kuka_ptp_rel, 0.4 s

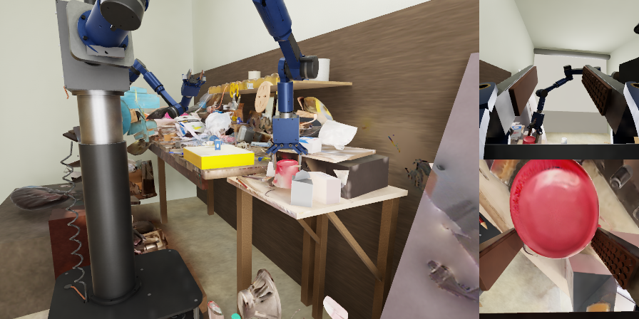R joints -19 28 -86 99 50 -17, 495 -376 52, 16 14 -98, 76 -65 3, 74. L joints 39 29 -96 -40 -85 -33, 373 185 419, -4 -87 49, -100 8 6, 52. Camera -75 -1147 261, 44 88 -18, 89 -45 0

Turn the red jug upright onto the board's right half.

R: PTP_REL {A1 1.61, A2 -2.17, A3 -3.51, A4 -0.63, A5 1.23, A6 2.00}
R: GRIP(66.8)
L: GRIP(53.5)
